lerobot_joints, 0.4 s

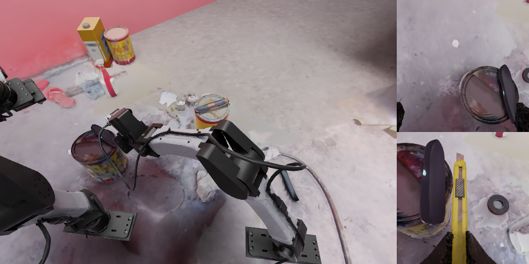R joints 65 131 98 -6 9 4, 284 271 284, 47 63 -62, 82 -56 5, 13. L joints 41 74 84 -68 -3 -6, 222 493 465, 35 39 -85, 75 -66 0, 93. Camera -84 -40 868, 57 7 -82, 12 -99 0
{"right_j1.pos": 65.3, "right_j2.pos": 131.2, "right_j3.pos": 98.3, "right_j4.pos": -6.0, "right_j5.pos": 9.0, "right_j6.pos": 3.5, "right_grip.pos": 14, "left_j1.pos": 41.4, "left_j2.pos": 73.8, "left_j3.pos": 83.7, "left_j4.pos": -67.9, "left_j5.pos": -3.5, "left_j6.pos": -6.2, "left_grip.pos": 99}

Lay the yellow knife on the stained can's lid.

{"right_j1.pos": 70.3, "right_j2.pos": 153.4, "right_j3.pos": 137.0, "right_j4.pos": -21.8, "right_j5.pos": 7.7, "right_j6.pos": 5.5, "right_grip.pos": 0, "left_j1.pos": 41.4, "left_j2.pos": 73.8, "left_j3.pos": 83.7, "left_j4.pos": -67.9, "left_j5.pos": -3.5, "left_j6.pos": -6.2, "left_grip.pos": 100}
